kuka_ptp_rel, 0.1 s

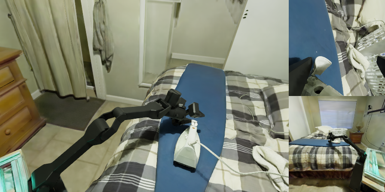R joints -7 151 133 -6 24 -53, 695 -161 217, 78 -52 -36, 2 -56 83, 86. Camera 87 -447 779, 54 61 -58, 76 -65 3

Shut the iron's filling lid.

PTP_REL {A1 -0.31, A2 -1.37, A3 -2.55, A4 1.19, A5 -0.24, A6 -0.04}
